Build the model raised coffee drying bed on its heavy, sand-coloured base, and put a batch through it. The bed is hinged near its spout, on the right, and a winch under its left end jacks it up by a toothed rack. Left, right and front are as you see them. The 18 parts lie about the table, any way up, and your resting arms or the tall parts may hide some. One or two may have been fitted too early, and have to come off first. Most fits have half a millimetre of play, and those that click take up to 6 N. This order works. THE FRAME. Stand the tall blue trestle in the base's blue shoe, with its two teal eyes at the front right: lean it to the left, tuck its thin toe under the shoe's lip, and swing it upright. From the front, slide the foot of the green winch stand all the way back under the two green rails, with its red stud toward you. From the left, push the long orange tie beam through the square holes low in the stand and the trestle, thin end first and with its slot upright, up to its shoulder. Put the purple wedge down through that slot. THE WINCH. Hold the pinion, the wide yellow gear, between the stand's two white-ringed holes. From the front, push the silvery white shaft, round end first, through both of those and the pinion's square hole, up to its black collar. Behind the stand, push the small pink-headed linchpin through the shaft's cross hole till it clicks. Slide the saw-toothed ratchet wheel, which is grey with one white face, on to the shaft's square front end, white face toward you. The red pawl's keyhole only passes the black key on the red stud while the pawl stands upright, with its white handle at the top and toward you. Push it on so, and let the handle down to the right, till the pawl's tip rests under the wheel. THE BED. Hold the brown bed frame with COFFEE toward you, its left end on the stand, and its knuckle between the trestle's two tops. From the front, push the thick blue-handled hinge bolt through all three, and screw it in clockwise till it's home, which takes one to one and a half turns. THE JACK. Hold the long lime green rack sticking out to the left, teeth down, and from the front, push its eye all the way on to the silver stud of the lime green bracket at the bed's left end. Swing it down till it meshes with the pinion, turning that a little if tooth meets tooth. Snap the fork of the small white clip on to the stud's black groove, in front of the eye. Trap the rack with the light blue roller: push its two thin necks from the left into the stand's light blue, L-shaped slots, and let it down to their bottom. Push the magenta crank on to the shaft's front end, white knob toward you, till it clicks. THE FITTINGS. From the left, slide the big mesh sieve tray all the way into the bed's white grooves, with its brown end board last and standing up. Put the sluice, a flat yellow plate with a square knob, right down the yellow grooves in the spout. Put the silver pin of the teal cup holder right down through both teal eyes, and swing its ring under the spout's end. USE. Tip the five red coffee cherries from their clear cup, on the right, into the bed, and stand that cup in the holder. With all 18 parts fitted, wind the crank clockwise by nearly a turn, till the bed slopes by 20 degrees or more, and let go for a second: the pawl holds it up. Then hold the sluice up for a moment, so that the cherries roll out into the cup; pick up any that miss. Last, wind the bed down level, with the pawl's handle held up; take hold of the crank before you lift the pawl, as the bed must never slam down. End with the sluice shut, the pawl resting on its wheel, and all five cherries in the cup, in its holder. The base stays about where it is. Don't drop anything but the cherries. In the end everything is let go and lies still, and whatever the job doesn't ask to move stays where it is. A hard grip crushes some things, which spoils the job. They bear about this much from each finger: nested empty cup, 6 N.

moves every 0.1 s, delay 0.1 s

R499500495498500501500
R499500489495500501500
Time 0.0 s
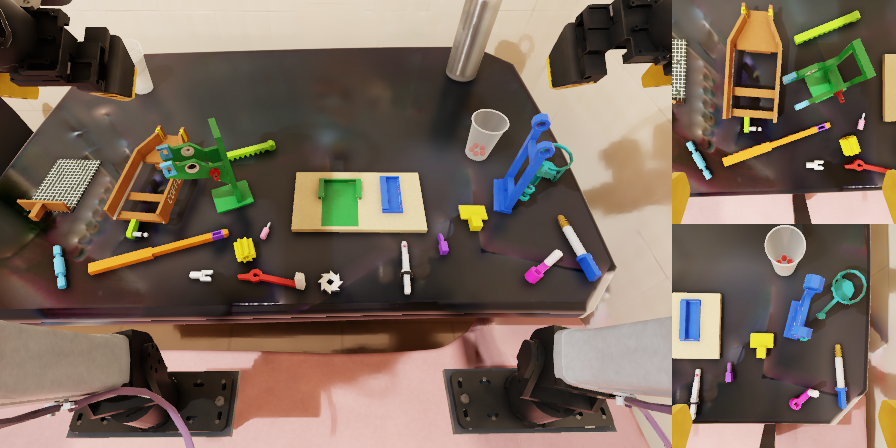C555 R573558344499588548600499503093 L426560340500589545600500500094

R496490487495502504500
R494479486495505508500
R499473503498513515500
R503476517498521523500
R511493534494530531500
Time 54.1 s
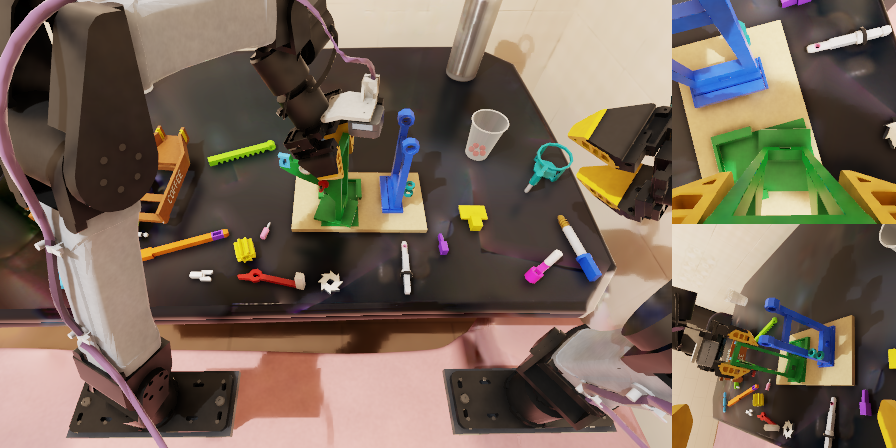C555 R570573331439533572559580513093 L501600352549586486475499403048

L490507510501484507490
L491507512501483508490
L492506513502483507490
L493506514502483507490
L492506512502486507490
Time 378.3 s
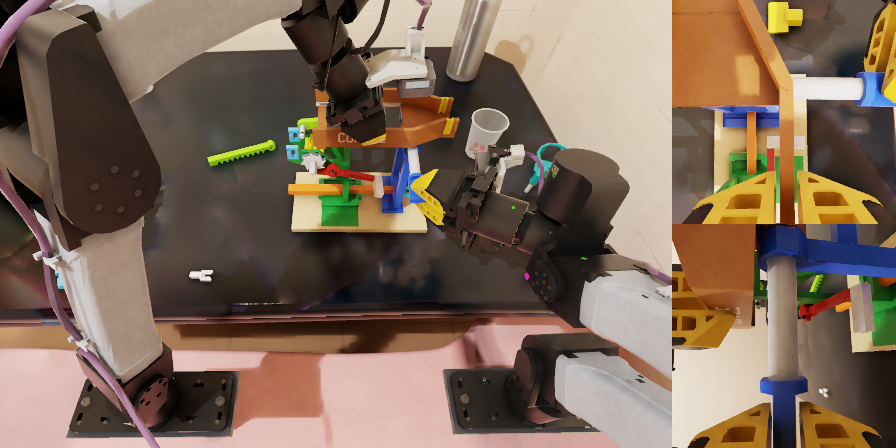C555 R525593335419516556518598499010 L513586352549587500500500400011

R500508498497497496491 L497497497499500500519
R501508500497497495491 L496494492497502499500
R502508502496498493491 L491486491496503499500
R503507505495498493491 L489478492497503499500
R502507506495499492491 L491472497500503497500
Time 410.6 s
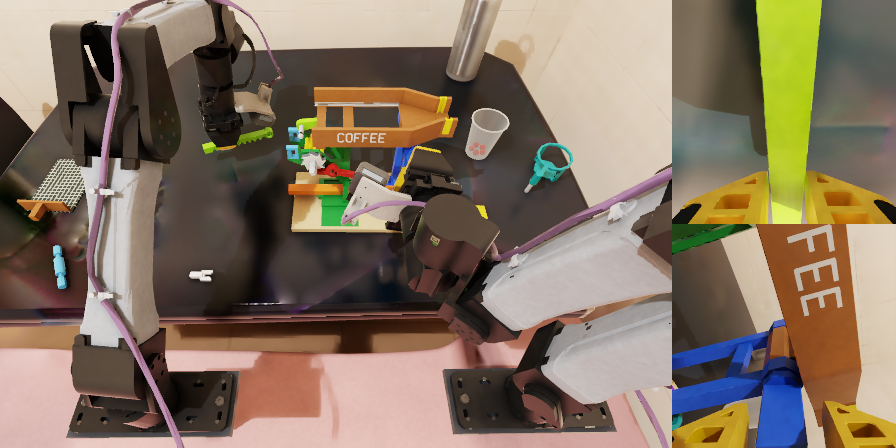C555 R526592348499500600526404500034 L442624389488599498537502407014

R502503498
R502503499
R501502499
hold
hold
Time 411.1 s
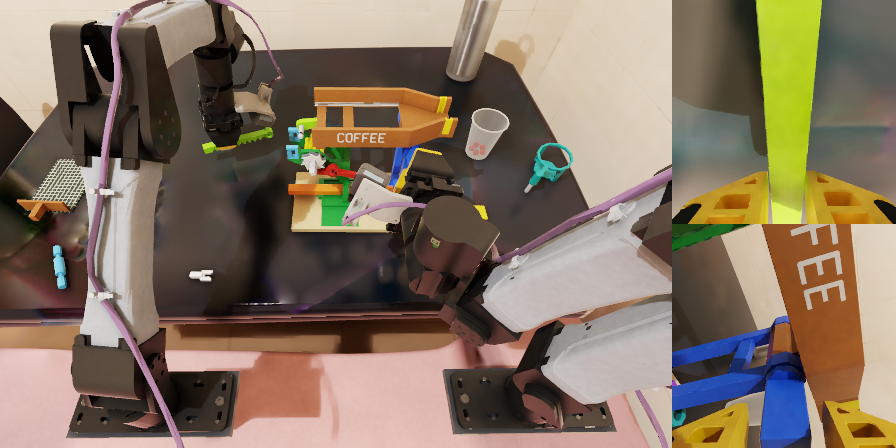C555 R527593347500501600526404501034 L442624389488599498537502407014

hold
R500500500500500500466
R500500501500500500466
R500500501501500500480
R500500501500500500480
R500500501500500500480
R500500506501500522490
R500500508501500545490
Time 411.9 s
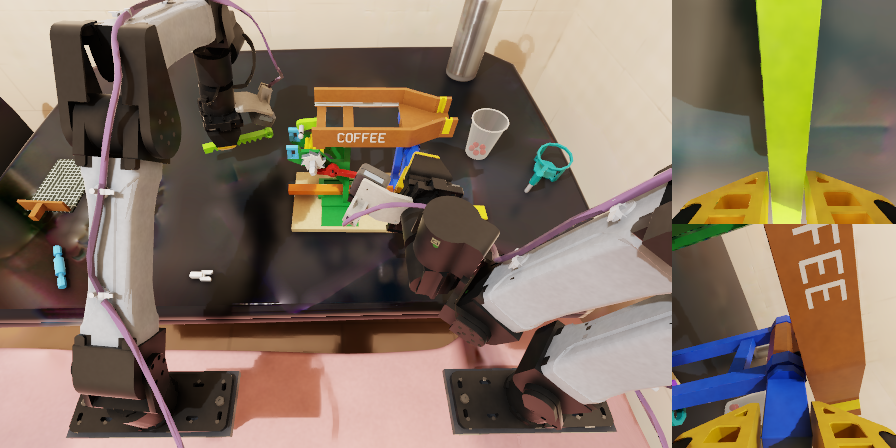C555 R527593347500501600529404501022 L442624389488599498537502407014

R498500507501499564490
R500500500500500500490
R500500500500500500479
R500500500500500495479
R501500500500500497479
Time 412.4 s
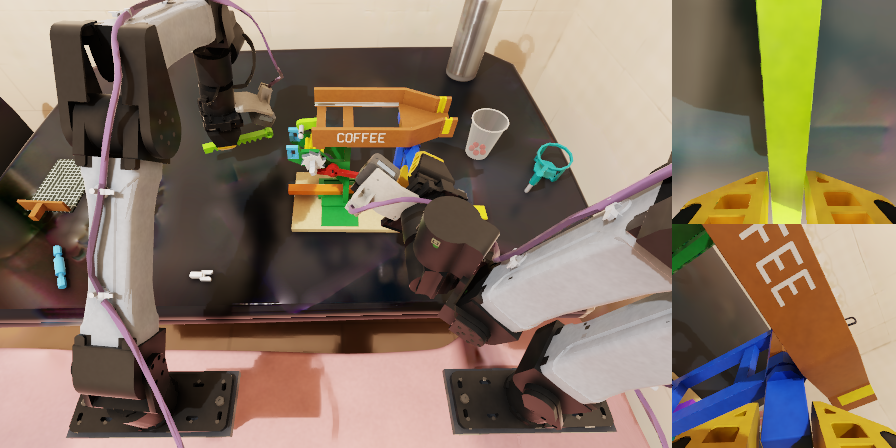C555 R527593347500500600549413500022 L442624389488599498537502407014

R501500501500500497490
R501500500500500518490
R501500502500500539490
R500500504501499557490
R500500500500500500490
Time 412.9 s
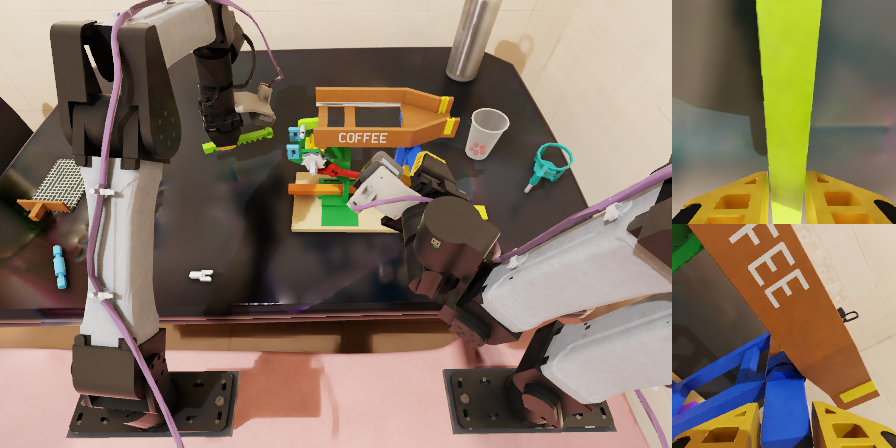C555 R527593347501500600563422500023 L442624389488599498537502407014

R500500500500500500490
R500500500500500495490
hold
R502500500500501497490
R502500500500501497518 L499497495497500500490
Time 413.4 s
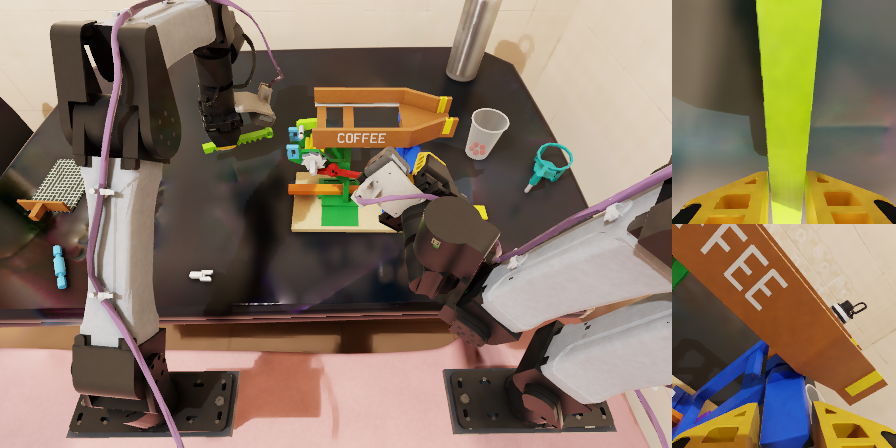C555 R527593347500500600565424500023 L442624389488599498537502407014

R502500500500501497518 L499494490495500500490
R504501498500502497516 L500485491496500500490
R506501496500504498500 L500479490496501500490
R506501489499504499500 L500474488497501500490
R507500484500505500500 L501471485497501500490
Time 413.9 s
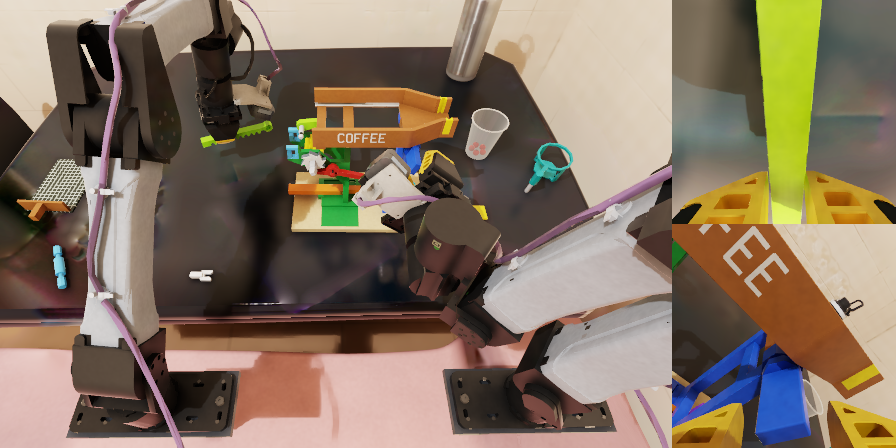C555 R529594347504501600562422498039 L442619390488599499537504407014

R500501478499501503500 L501466478496501501490
R496504477498498505500 L501456475
R495502483498497512500 L502443468500502500490
R496500489498498518500 L503432461503502500490
R489501496495494519500 L508428451504505499490
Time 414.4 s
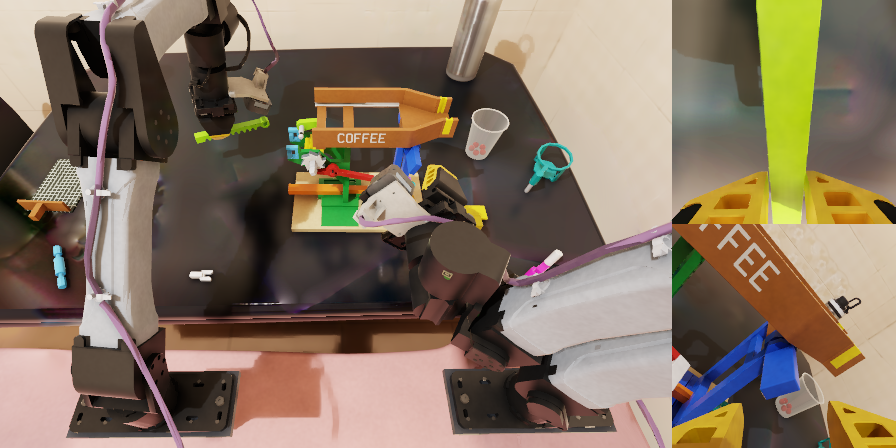C555 R527592339501500600569428500039 L442610384488599497537502407014

R481503499492489518500 L511433444503507499490
R470496507488482517500 L520450441501511500490
R459487513485475516500 L526464441499514500490
R460479514481470517500 L533481442497518500490
R464480509476467517500 L536491444497520500490
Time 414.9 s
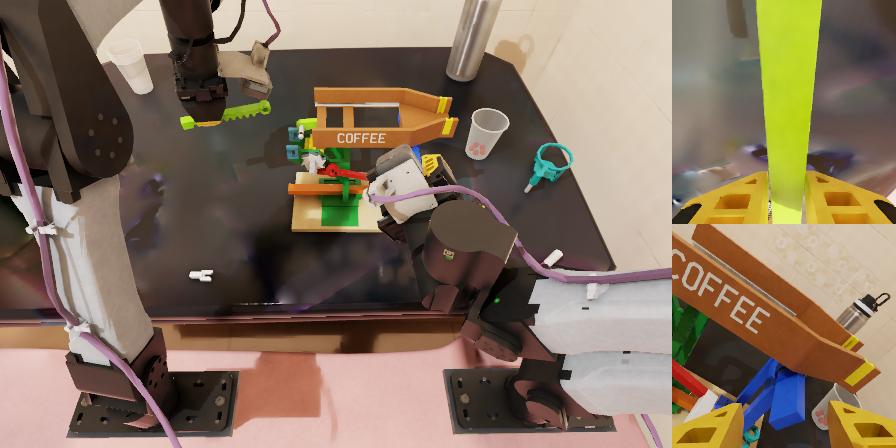C555 R521585342485506599583446515039 L450592365488599502524505403014

R475486496469467520500 L531498452497519501490
R481489486464467523500 L526500462498518500490
R491496479461473526500 L518500481500513500490
R498500476460478528500 L511500492500509499490
R502507480461485528500 L505498503502505499490
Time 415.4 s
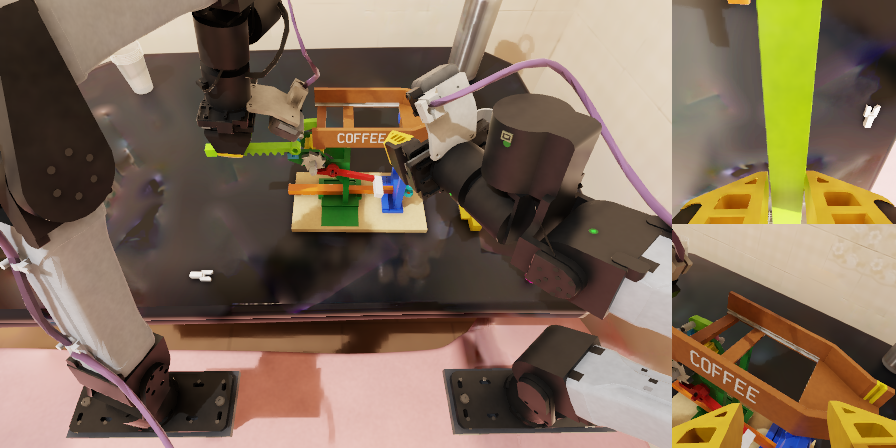C555 R522574343457525587586481548039 L461594353487599499504499400014

R505507485464491528500 L502499508501503499490
R503505491469496529500 L501499507
R501502495473499530500 L501499505
R498501498474500533500
R497499499475501536500
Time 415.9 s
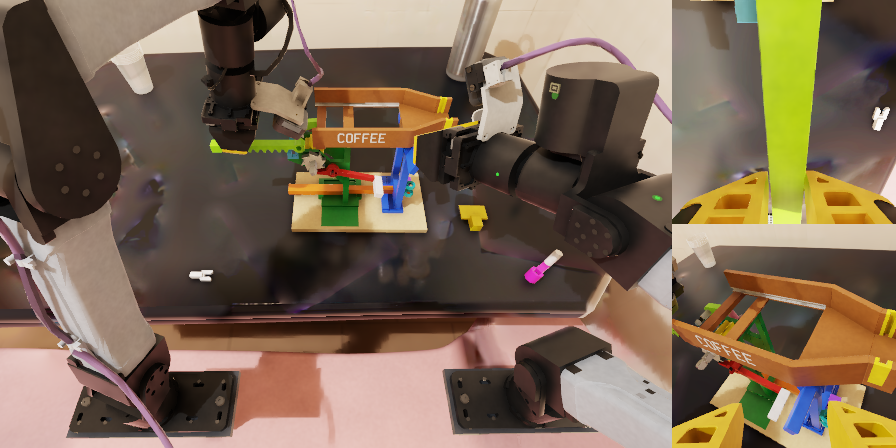C555 R529578343450539577586525544039 L461594354487599500502500400014

R497500500473503540500
R497502499472504543500
R497506498469505546500
R497507497468505550500
R498508495466505552500
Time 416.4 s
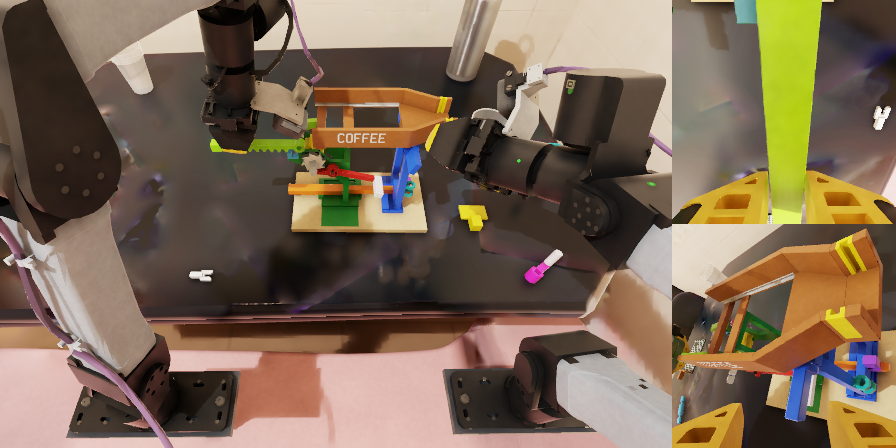C555 R533584344442540570567573514039 L461593355487599500500500400014

R500507494465506553500
R500505491464505553500
R501504489464504552500
R502505487467503548500
R502505486469503544500
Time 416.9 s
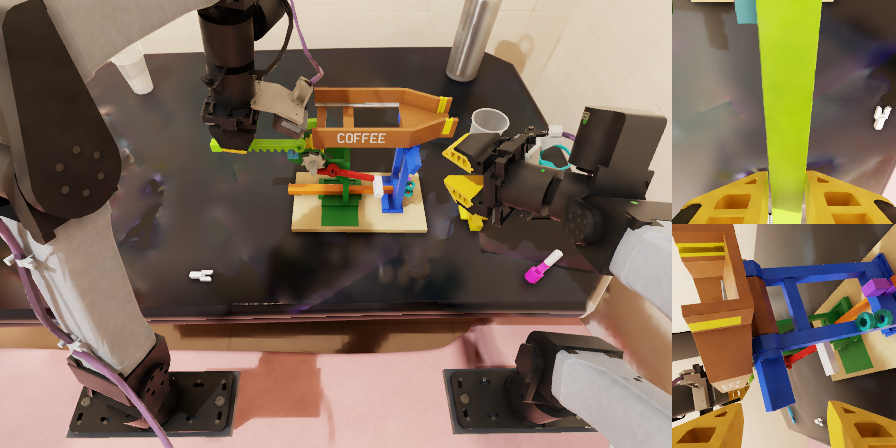C555 R539592343432533565513593466039 L461593355487599500500500400014

R501503487475501536500
R501501489480500530500
R500499491486499522500
R499499492490498516500
R496496494495497511500
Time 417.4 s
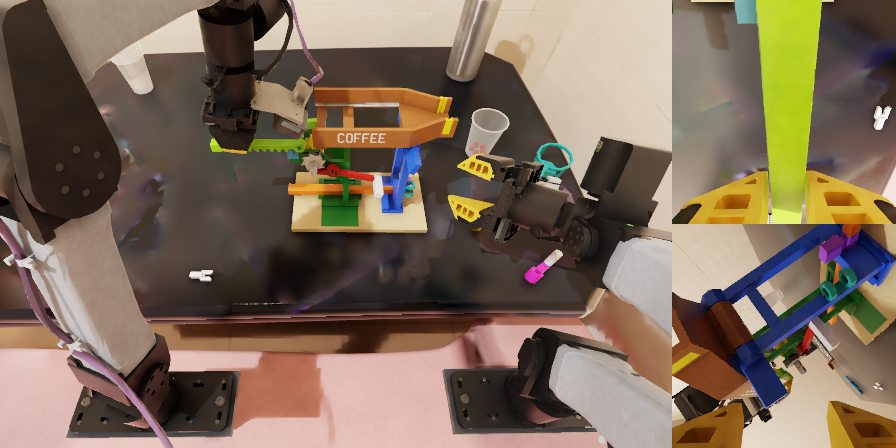C555 R542596340428527564481581444039 L461593355487599500500500400014

R495495495497496508500
R495496495498496507500
R496495496499496506500
R496495496499496505500
R496496496499496505500
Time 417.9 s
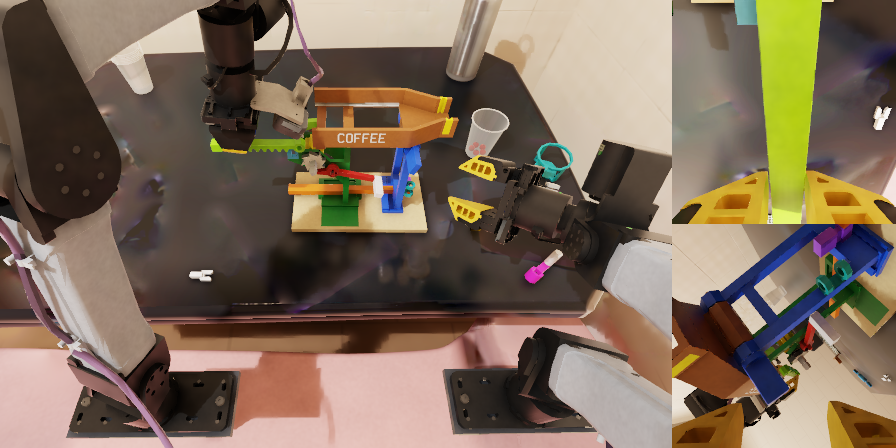C555 R542596340427526563478579443039 L462593355488599500500500400014

R496497497500496504500
R497497498500497503500
R499498499
hold
hold
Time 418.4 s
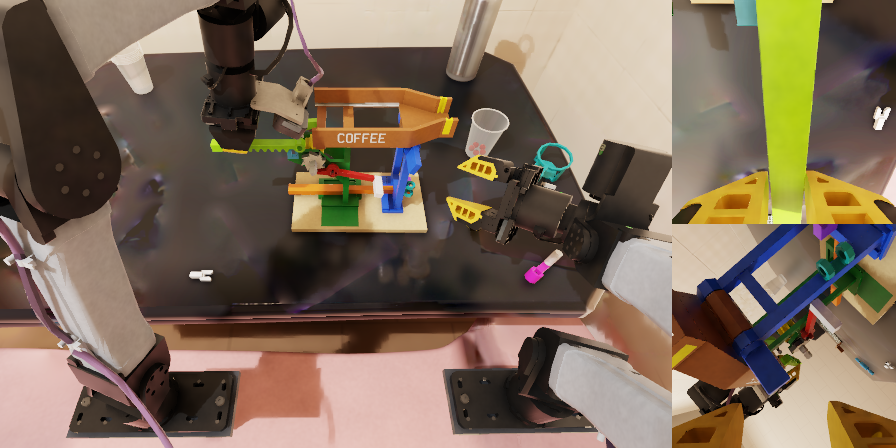C555 R541595339424523561477578441039 L462593355488599500500500400014

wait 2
L500500502501499500490
L501500504502499500490
L501500507503499499490
L501500509504499499490
L501501509504499499490
L501501510505499499490
L502501510505499499490
L502501509504499499490
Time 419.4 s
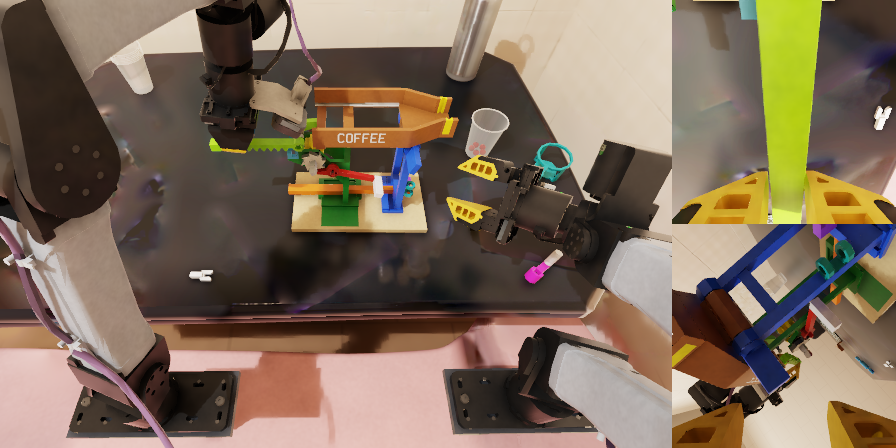C555 R541595339424523560477577441039 L461593355488599501501501400014

L501501508504500499490
L501501508504500499490
L502501507504500499490
L502501506
L501501503
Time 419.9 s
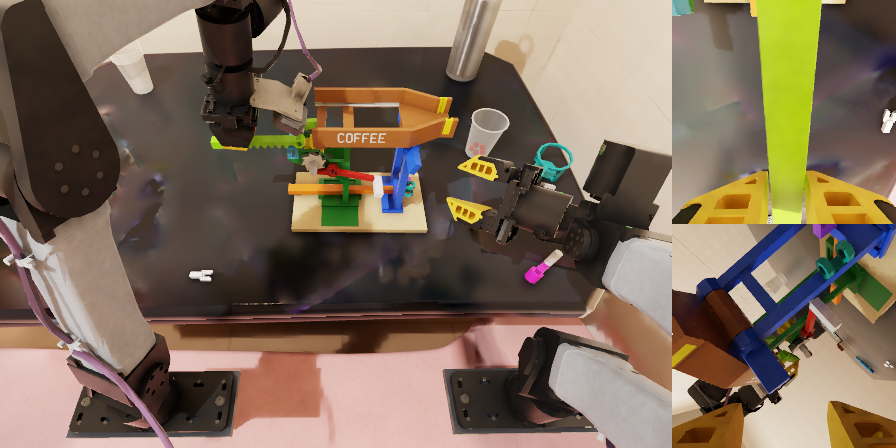C555 R541595339424523560477577441039 L461593357489599504501504400014

hold
hold
hold
L499500498
L499499498
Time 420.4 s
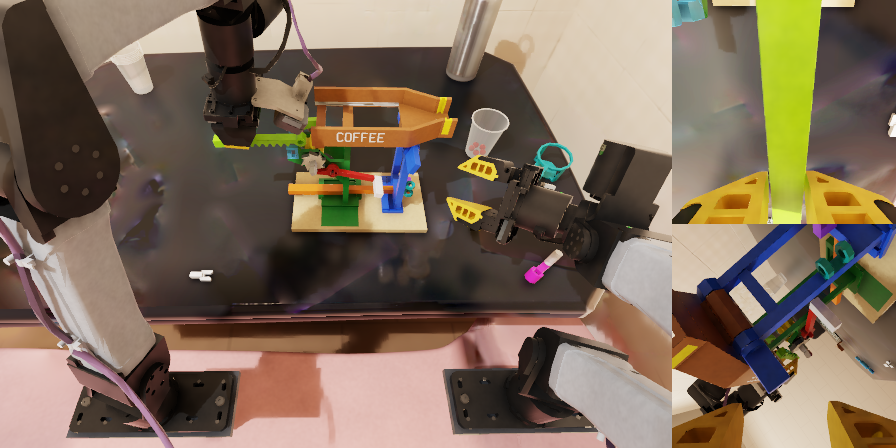C555 R541595339424523560477577441039 L462594358489599505501505400014

L499499498
L499499498
L499499498
L499498499
L500499499
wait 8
L499499500
L498499501
L498499501499500501490
L499499501498501501490
L499499501497501502490
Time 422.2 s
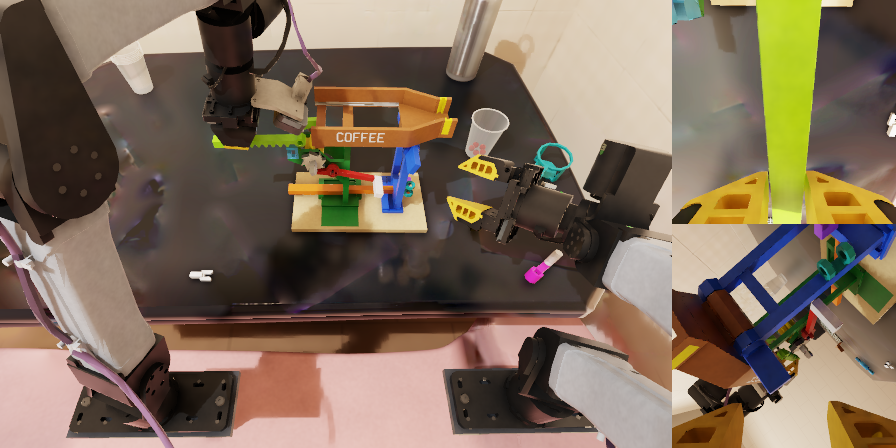C555 R541595339424523561477578441039 L462594357489599504501504400014

L499498503496501502490
L500500505495502502490
L500504506494502502490
L500509507493502503490
L500511508493502503490
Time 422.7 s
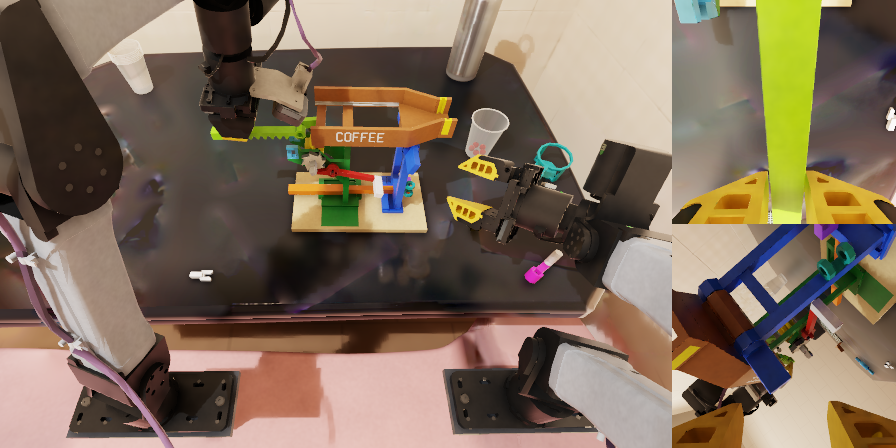C555 R541595339424523561477578441039 L462591358489599504500504400014

L499510507494501502490
L499511509495501502490
L498511510495500502490
L498511511496500502490
L498511511496500502490
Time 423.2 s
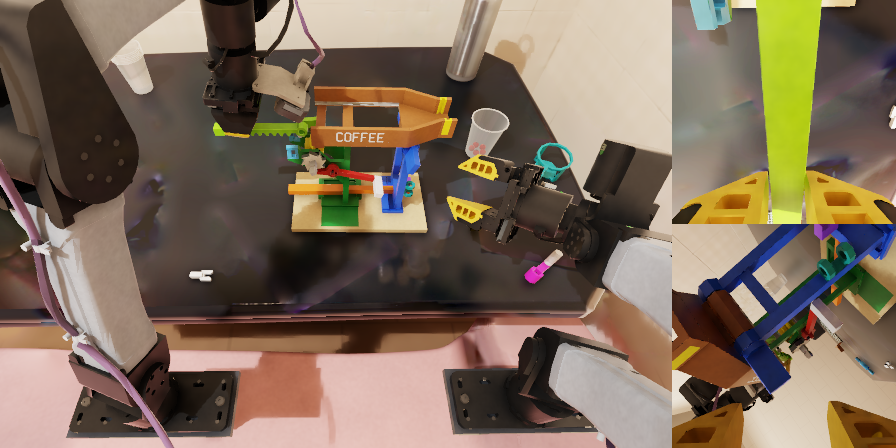C555 R541595339424523561477578441039 L462590361489599503499503400014

L498511511496500502490
L499511510496500501490
L498512508496500502490
L498511505496500502490
L498511504496500502490
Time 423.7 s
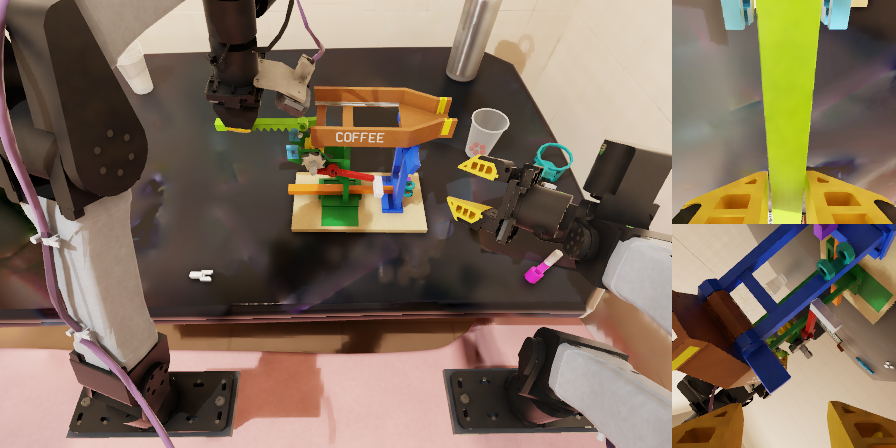C555 R541595339424523561477578441039 L462590363489599504500504400014

L498511504496500502490
L498511504496500502490
L498511504496500501490
L498511503497500501490
L498510502
L498510502
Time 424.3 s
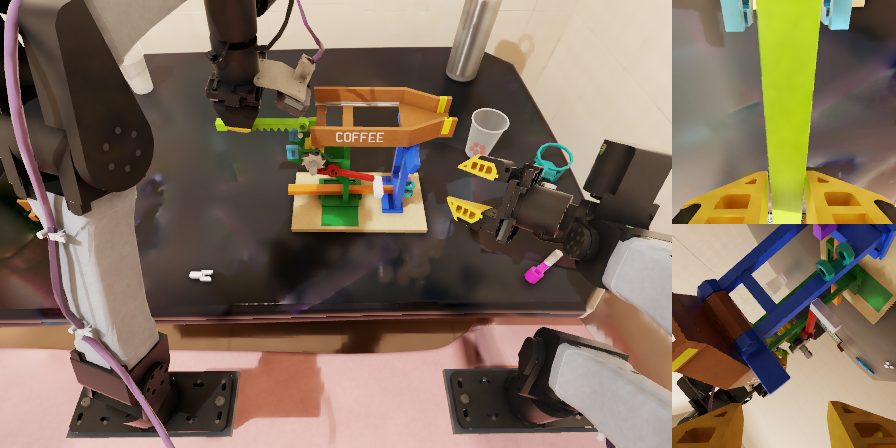C555 R541595339424523561477578441039 L462591363489599502498501400014

L498509502
L498509502
L498508499497499502490
L497506496496500502490
L498501497498500502490
L499496498499500501490
L499496494
L500496490501499500490
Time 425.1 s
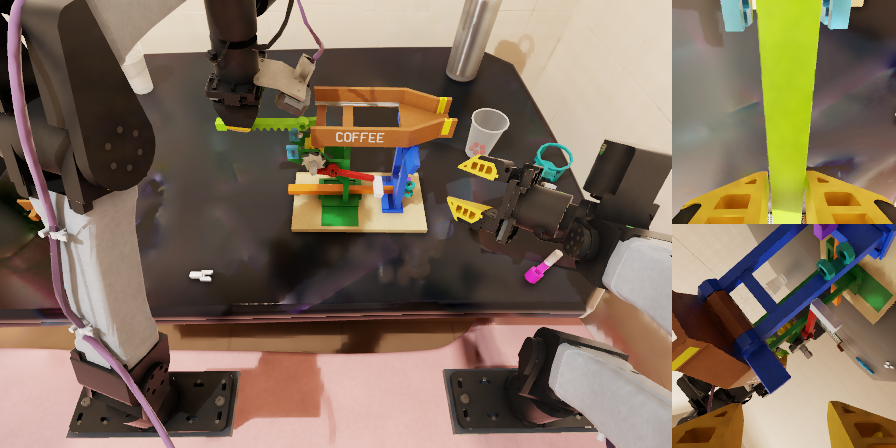C555 R541595339424523561477578441039 L462590363489599501498501400014

L498498482499500501490
L497499473498501501490
L497502475497501502490
L498505479496501502490
L498507484496502502490
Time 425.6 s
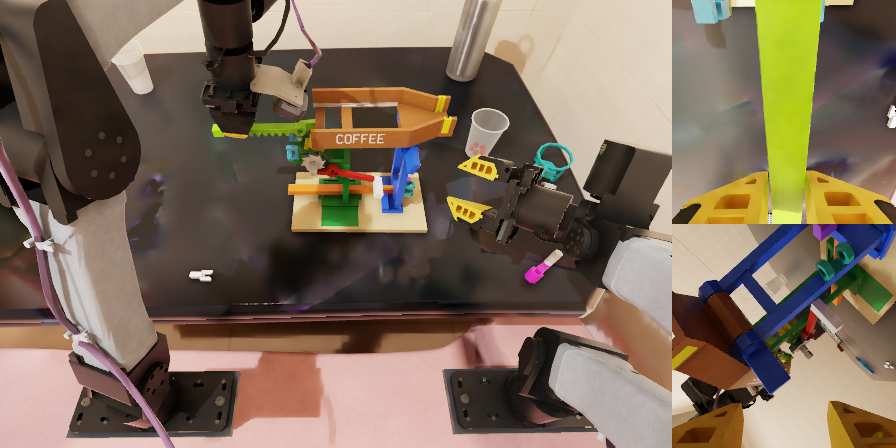C555 R541595339424523561477578441039 L462591360490599501500501400014

L498510484495502503490
L498508484495502503490
L498506484495502503490
L498505484495502503490
L498504484495502503490
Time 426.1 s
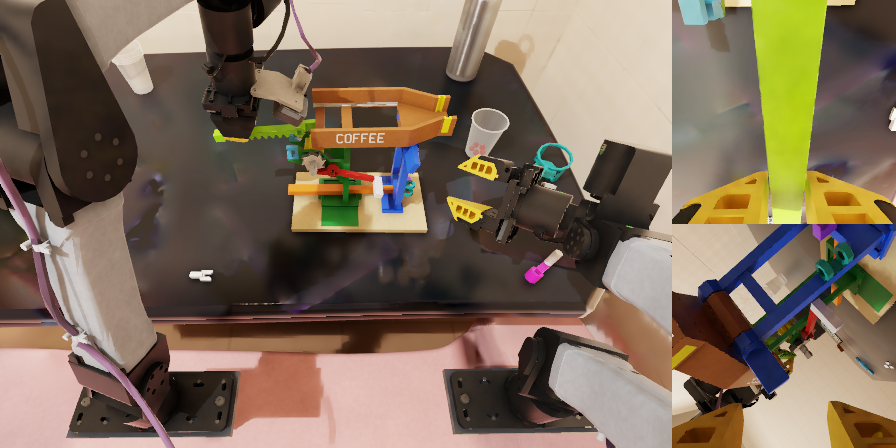C555 R541595339424523561477578441039 L461593360490599501500501400014

L498503485495502503490
L498502485495502503490
L498502485495502502490
L498502485496502502490
L498502486496502502490
L498501486496502502490
L499501487496502502490
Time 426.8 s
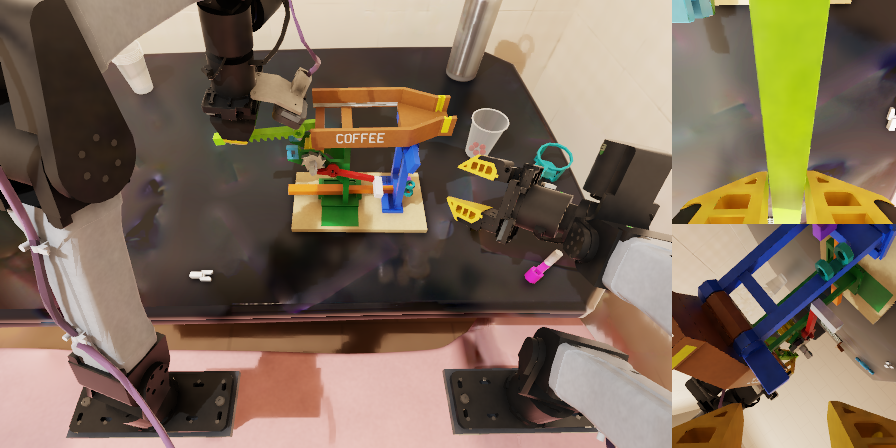C555 R541595339424523561477578441039 L461593359489599500500500400014

L499501488496502502490
L499498487496500502490
L498495487496498502490
L499490492498497501490
L500485498500497500490
L501485500
L502489503503498499490
L503493501503498499490
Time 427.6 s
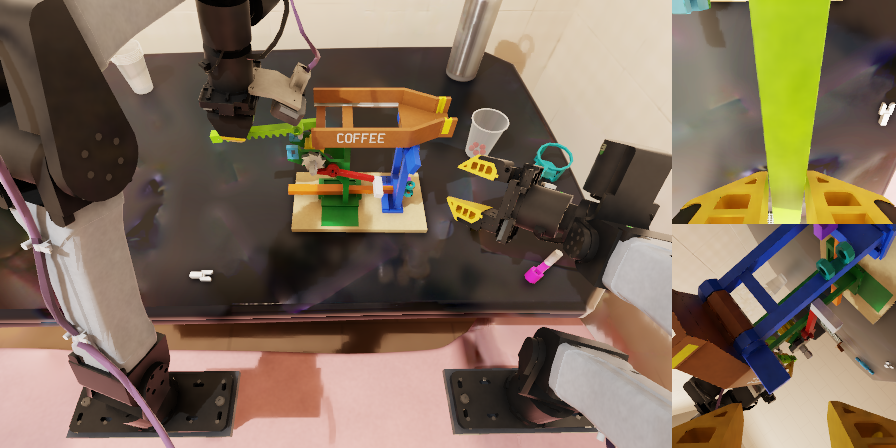C555 R541595339424523561477578441039 L461591358489599499501499400014

L504495502504498499490
L504497495504498499490
L504498489503498499490
L504497485503499499490
L504491484505500498490
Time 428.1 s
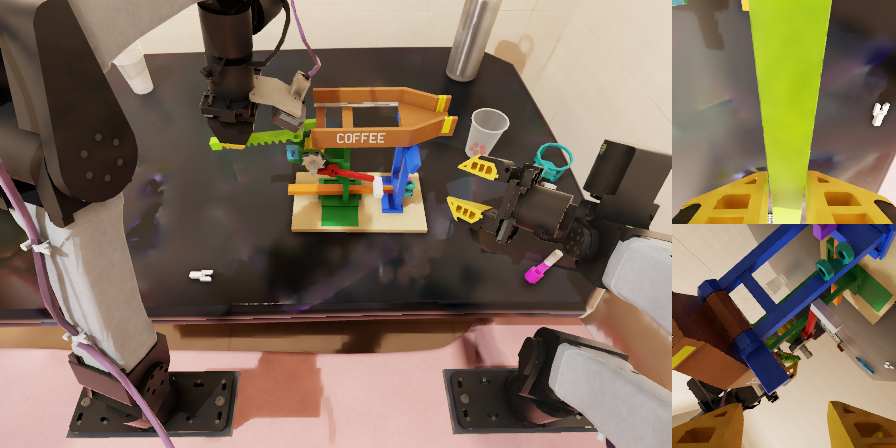C555 R541595339424523561477578441039 L460593356488599496502496400014

L505491488505500498490
L505488496507499497490
L505486503508498497490
L505486503508499497490
L505487503508499497490
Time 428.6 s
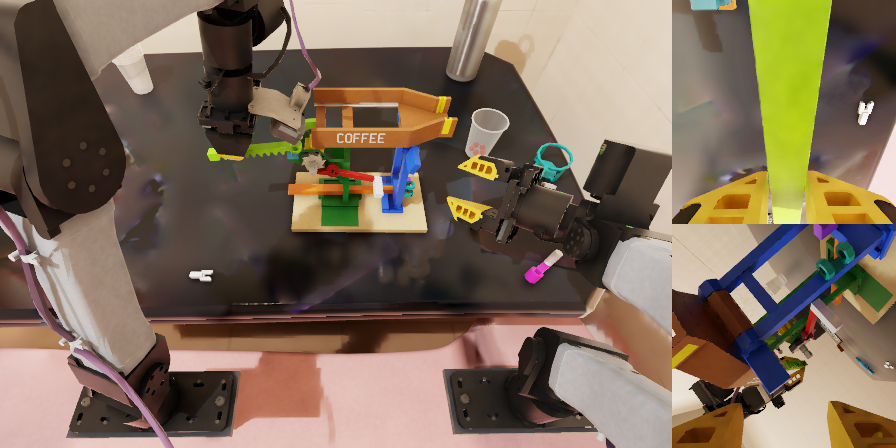C555 R541595339424523561477578441039 L460594352486599493501494400014

L505487503508499497490
L504488503507499497490
L503492502504499498490
L502498502
L502501502
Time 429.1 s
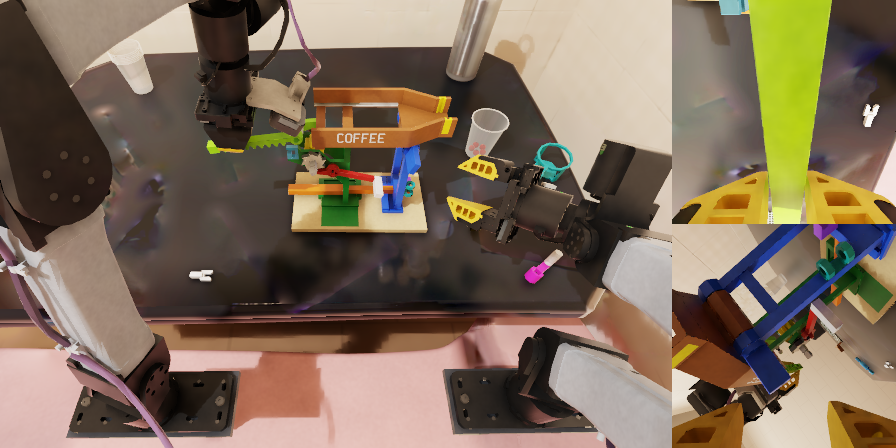C555 R541595339424523561477578441039 L461591352489599500502500400014

L502501502
L501501501
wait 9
L496502501500500504490
L491502500499500508490
L496507503498501509490
L502512504496502510490
L502512504495502508490
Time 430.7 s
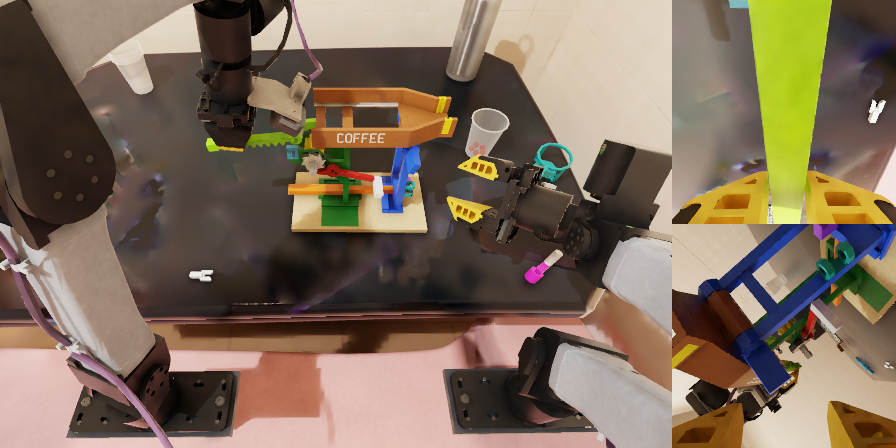C555 R541595339424523561477578441039 L461592354484599501501501400014

L499509502496500505490
L494503499497499504490
L494501497498499503490
L494502497497499503490
L494502497497499503490
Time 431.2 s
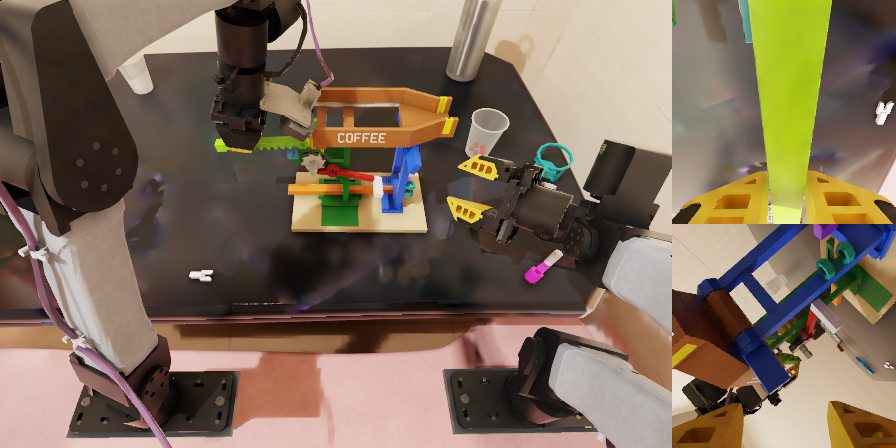C555 R541595339424523561477578441039 L463594356481598500499500400014

L494502497497499503490
L495502496497499502490
L496501496498499502490
L497501497
L498501498
L499501498
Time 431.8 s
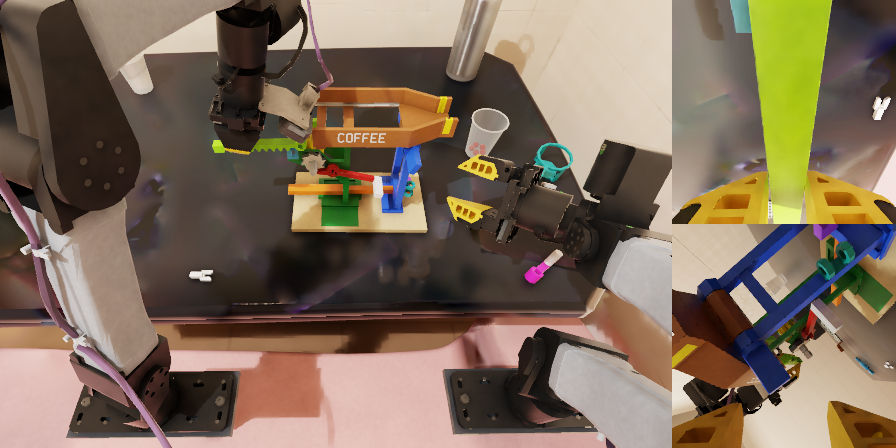C555 R541595339424523561477578441039 L462594355479598498500498400014

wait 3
L500501501
L499501503501500499490
L499501505502499499490
L499501507503499499490
L500501510504499498490
L500502512505499498490
L500502512505499498490
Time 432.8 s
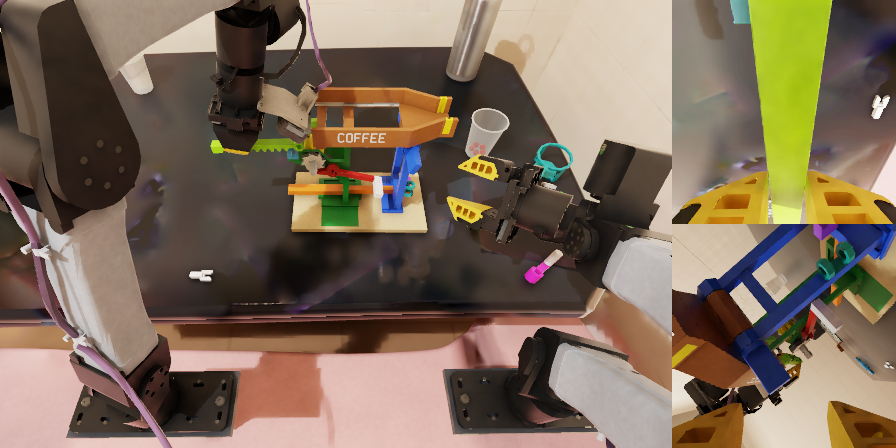C555 R541595339424523561477578441039 L461594355479598498501498400014

L501502512505499498490
L501502511504499498490
L501501510504499498490
L502502509504500498490
L502501509504500498490
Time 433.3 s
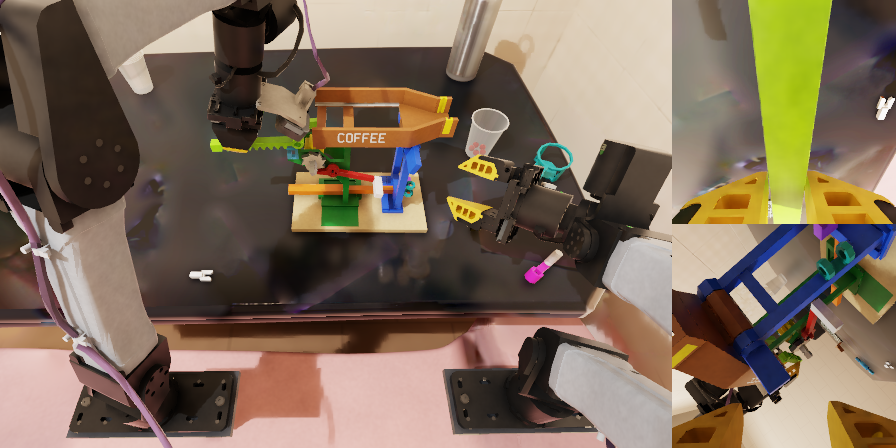C555 R541595339424523561477578441039 L461594356480598499502499400014

L502501509504500498490
L502501508503500498490
L502501507503500499490
L502501505
L502501504
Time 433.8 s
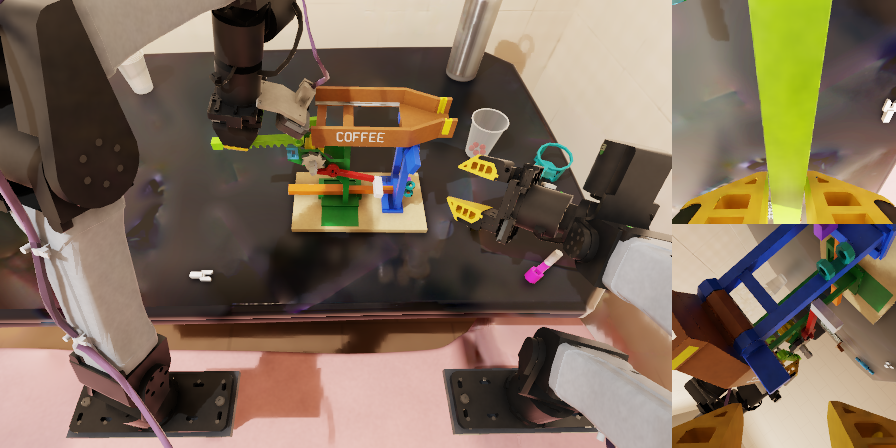C555 R541595339424523561477578441039 L461594357480598501502501400014

L502501504
L501501503
L501501502
L501501502
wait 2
L502501501
L503500501
L503500499500501500490
L503500497
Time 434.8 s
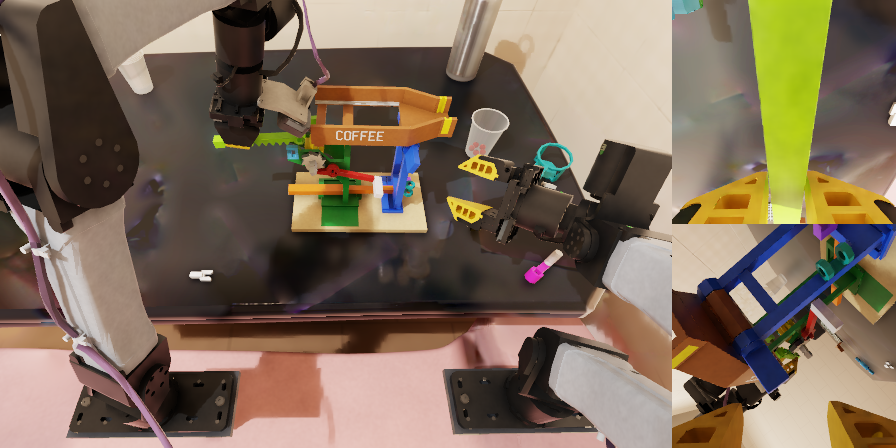C555 R541595339424523561477578441039 L461595359481598503502503400014

L502500498
L502500498
L502500499
L502500501500500499490
L502500502
L502501503501500499490
L503500502
L503500502
L503500502
L502500501
L502500501
L502500501
L502500501
L502500501
L501500501
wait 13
L501501502
L502501502501500498490
L502502503
L502502503500500497490
L503503503500501496490
L503503503500501495490
L503504504500501495490
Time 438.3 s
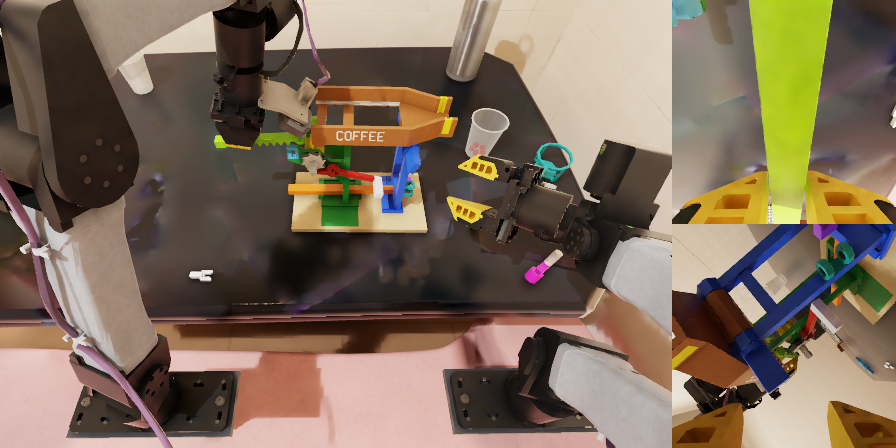C555 R541595339424523561477578441039 L462595359482598503501503400014

L503504503500501495490
L502504502500502495490
L500504496497503496490
L500502497497503497490
L500501498497504498490
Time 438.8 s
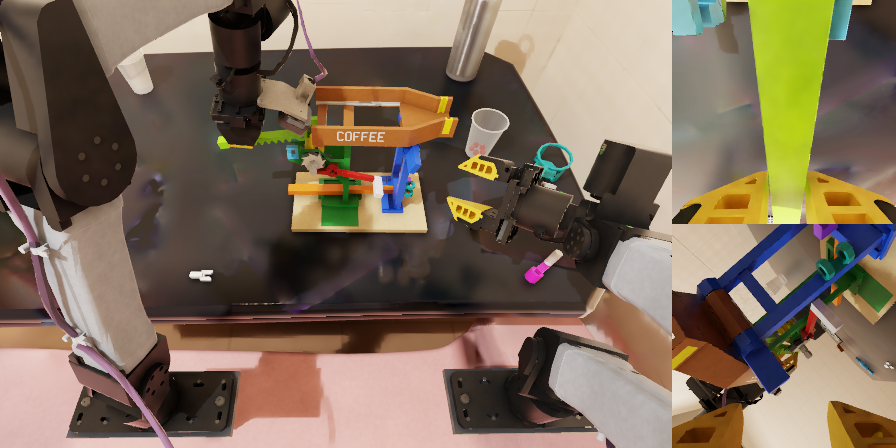C555 R541595339424523561477578441039 L462596361487599504503504400014

L500500500497504499490
L500500502497504499490
L500500503497503499490
L500500504497503499490
L500500503497502499490
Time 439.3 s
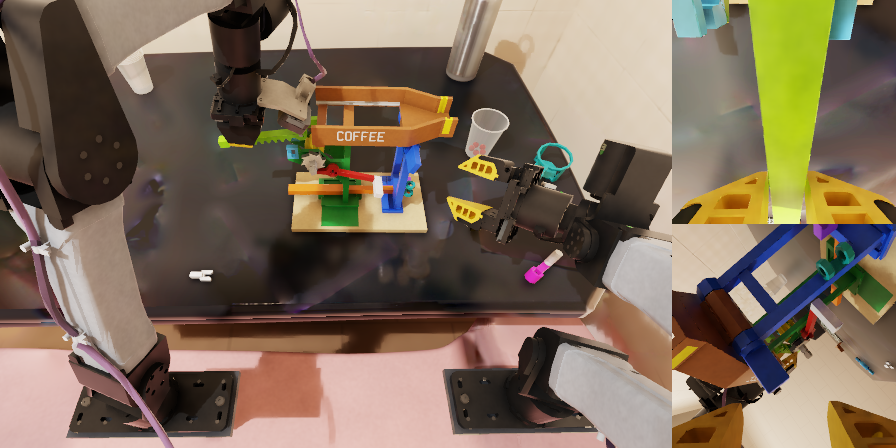C555 R541595339424523561477578441039 L462596361487599504501504400014

L500500502498502499490
L500500502498502499490
L500500502498502499490
hold
hold
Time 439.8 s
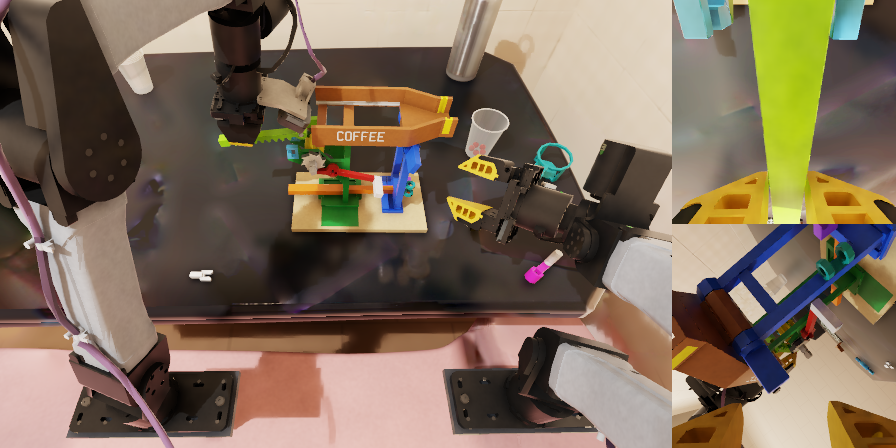C555 R541595339424523561477578441039 L462596362487599503501503400014

hold
hold
hold
L500499498
L500499497
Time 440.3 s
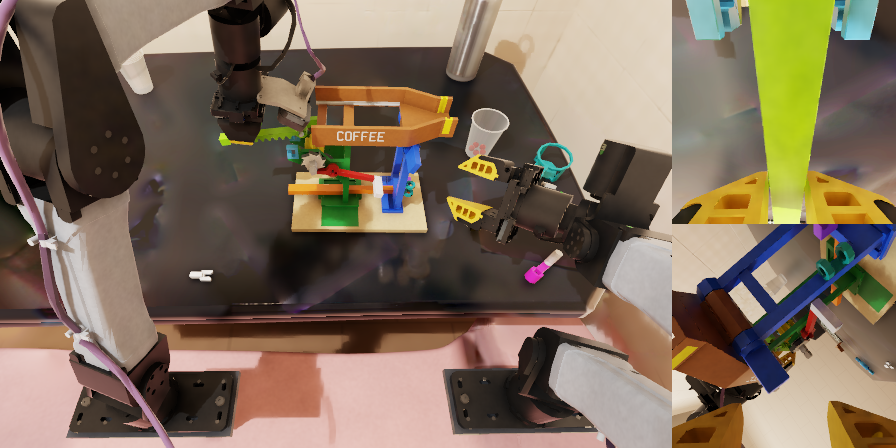C555 R541595339424523561477578441039 L462597363488599503500503400014

L500499496
L500499494
L500499494
L504501495498501496490
L508503496497502492490
L513506501498503484490
L518509505500504478490
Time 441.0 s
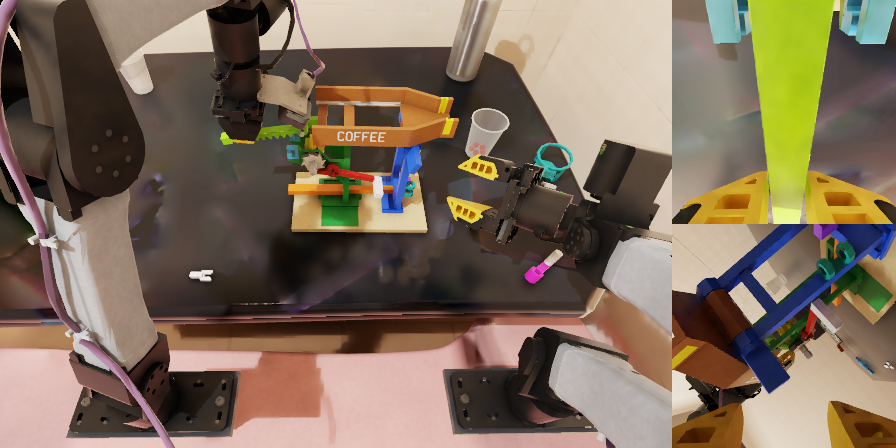C555 R541595339424523561477578441039 L463597364492600503501503400014

L520514504500505471490
L523515503502505466490
L525513502504504463490
L526511503505504463490
L527508503506504463490
